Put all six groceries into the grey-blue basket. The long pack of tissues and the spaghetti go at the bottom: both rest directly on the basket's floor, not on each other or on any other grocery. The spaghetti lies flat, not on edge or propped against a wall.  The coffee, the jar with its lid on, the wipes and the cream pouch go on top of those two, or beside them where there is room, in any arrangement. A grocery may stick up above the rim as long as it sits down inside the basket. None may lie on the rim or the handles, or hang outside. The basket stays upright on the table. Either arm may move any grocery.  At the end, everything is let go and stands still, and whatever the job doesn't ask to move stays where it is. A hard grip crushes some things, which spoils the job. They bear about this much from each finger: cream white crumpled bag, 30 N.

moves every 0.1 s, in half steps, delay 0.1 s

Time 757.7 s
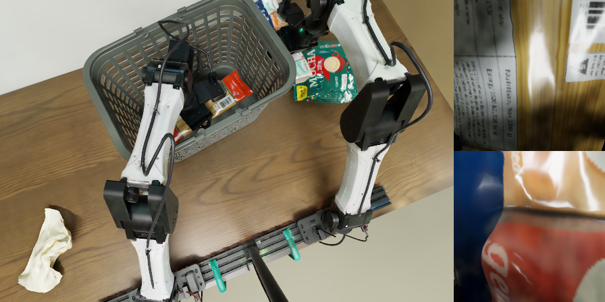C578 R538661358465592515588527539058 L481672313515599507554498416076

L512550496488510510490
L512536496491508507490
L510526495493506508490
L510518497495506507490
L510516495495506507490
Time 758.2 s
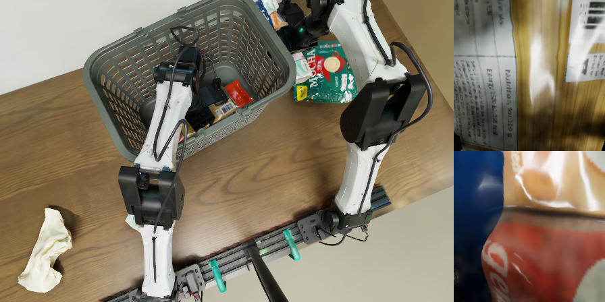C578 R538661358465592515588527539058 L481681313512599501552495415076

L510518495493506506490
L508518495493506506490
L508518495495506507490
L509516493495506507490
L509512493496506505490
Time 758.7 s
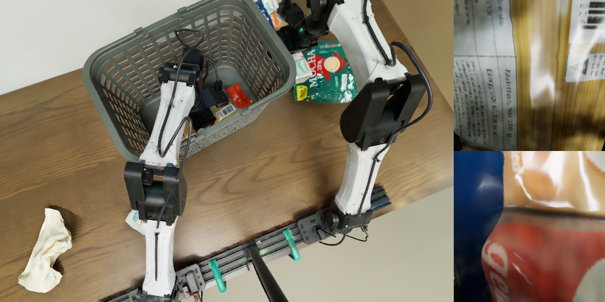C578 R538661358465592515588527539058 L481684313510600498551494414076

L509510493496506505490
L508506495497504503490
L508502495497504503490
L510500497497504503490
L508500497
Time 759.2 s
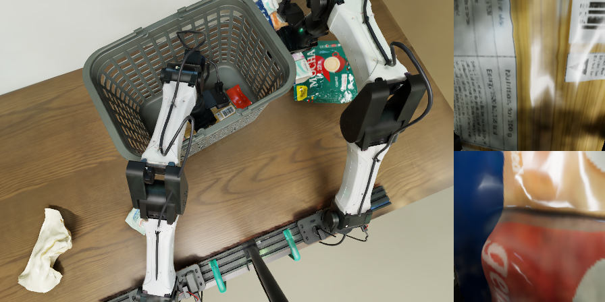C578 R538661358465592515588527539058 L481686312509600497551493414076

L508502495
L508502495
L506502496
hold
hold
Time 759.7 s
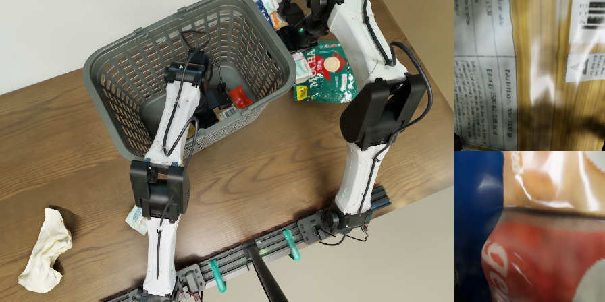C578 R538661358465592515588527539058 L483686312508600496549493413076

hold
hold
hold
hold
L498500499500500500530
L500500500500500500530
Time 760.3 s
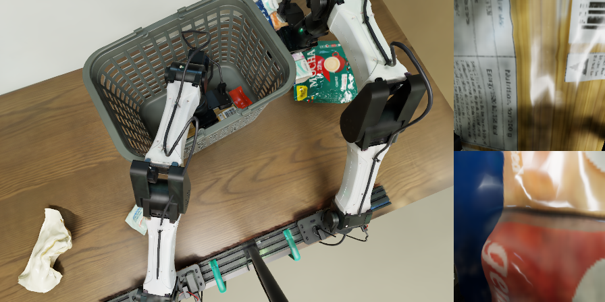C578 R538661358465592515588527539058 L483686312508600496549493413079

L500500500500500500523
L500504496
L498504493
L498504493
L498504493
R512474492499504502490 L498504493
R523448483500508504490 L500504494
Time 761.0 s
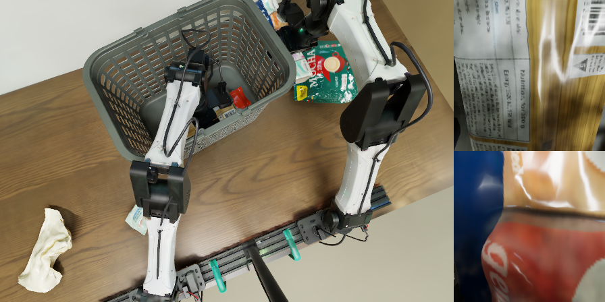C578 R538661357465593514588527539058 L483685313508600497549494413105

R530430483502512505490 L500504494
R543390476508518512490 L497476497505500498500
R549348467513522516490 L496446500513498494500
R533362474516516515490 L498440506513498494500
R530360466518518515490 L494412511521496491500
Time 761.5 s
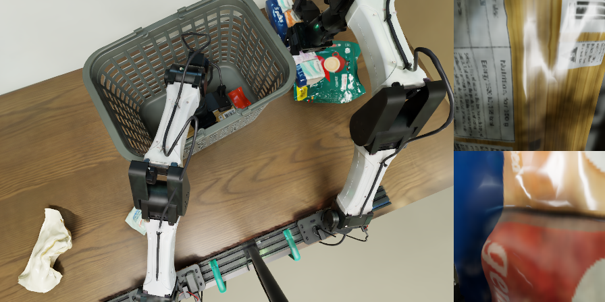C578 R546652353465592514590530530058 L483685310507600496549492413105

R530366456514520518490 L486400510524496488500
R534356438511526521490 L474386507526492486500
R534342432513530522490 L463376507531490486500
R509342424515534523490 L454374502531490486500
R484346423514536525490 L449376498529488485500
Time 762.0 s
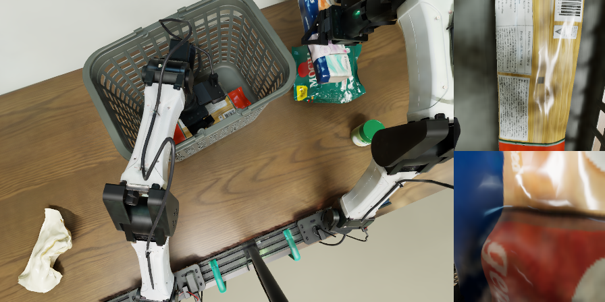C578 R553628344461588525592535518058 L478666311513599511552502415105

R453378431510532525490 L453388495526490486500
R435408441505530521490 L458402493521490489500
R420434451501526520490 L463412490519492490500
R444456466499522515490 L475436493514494492500
R449468472498522512490 L474432490516492491500
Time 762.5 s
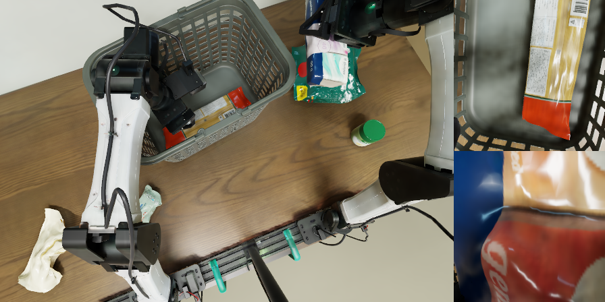C578 R541608332455582537588546505058 L468647309517595526559511420105

R442472474498524510490 L471422485516492491500
R426470470498522510490 L464410478518490492500
R446474469499520508490 L470422482515490493500
R450476475499522508490 L473420481517490494500
R446478478502524507490 L475418476517490494500
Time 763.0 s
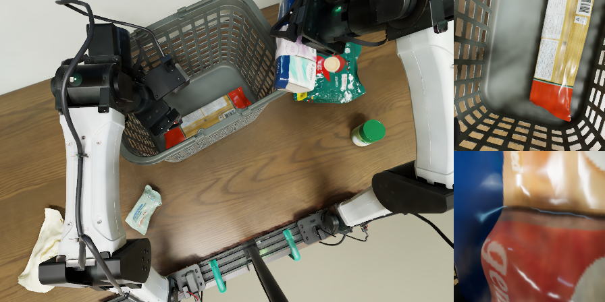C578 R527606329454581538586551495058 L463636305517593532564514424105

R433480475502524507490 L471408470520488493500
R449482476502520507490 L475418476517490494500
R453490482500524506490 L478422468517488494500
R447494487500526506490 L477426464515488493500
R435502484500526506490 L473422451515486493500
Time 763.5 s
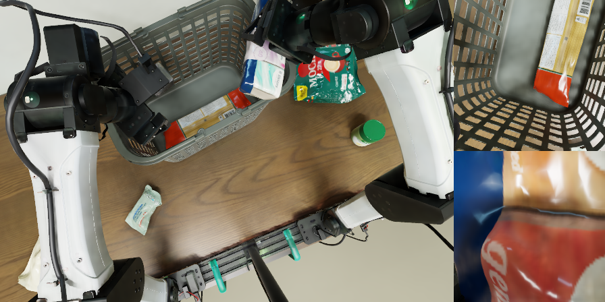C578 R514605325454579540583554489058 L458625299517591539567518428105

R449506489498522506490 L479436458513488494500
R452522497494524504490 L482452451508486495500
R446534501493528502490 L484468441502486494500
R432542498493528502490 L478470428502484494500
R448538497493524502490 L482470446504486495500
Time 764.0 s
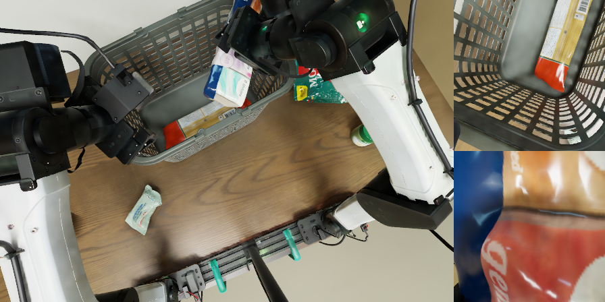C578 R499606321453577543579559480058 L454615288514588545572521434105

R456542505493526502490 L484484441501486496500
R457550507493530502490 L484502436497486497500
R446564507489532500490 L480512424494484498500
R460562504491526496490 L483504444498488499500
R466568511491528496490 L484516447496488500500
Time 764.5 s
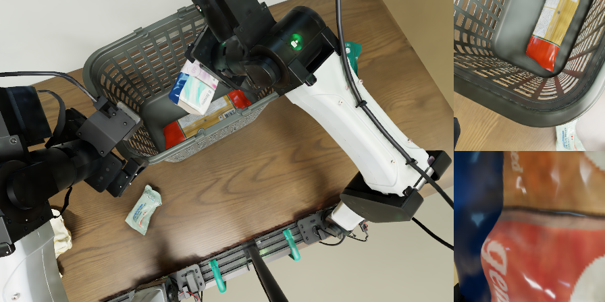C578 R485615319457579543573559466058 L450614273511589544577520440105

R470566517492532499490 L481532444491488501500
R466578515490534498490 L477544436488488504500
R476574512491528496490 L479530454494490504500
R482580514489528494490 L479532458493492506500
R487582518491530496490 L478542455491492507500
